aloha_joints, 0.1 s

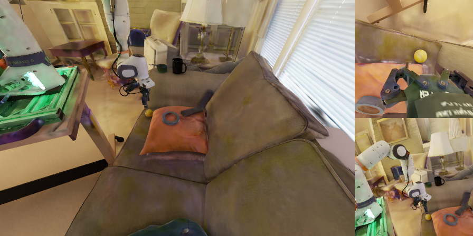R joints 12 67 0 -119 15 186 18, 440 63 103, -1 -3 -100, 36 93 -3, 89. Camera 355 -744 685, 28 68 -68, 93 -37 1
[0.218, 1.170, 0.002, -2.078, 0.258, 3.253, 0.316, 1.00]

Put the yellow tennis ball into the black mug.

[0.173, 1.223, 0.036, -2.034, 0.260, 3.298, 0.323, 1.00]
